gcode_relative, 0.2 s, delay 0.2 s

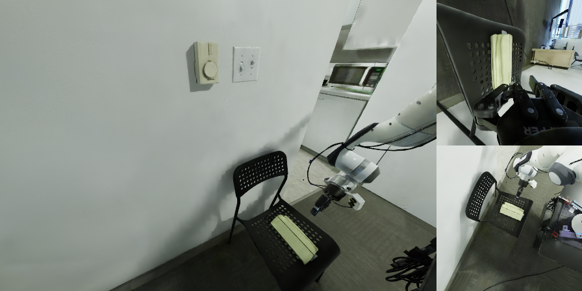R 486 -69 -151, 2 81 -59, 1 59 81, 27. Camera 334 547 492, 76 -41 -51, -48 -88 -1

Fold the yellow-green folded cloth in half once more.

M2
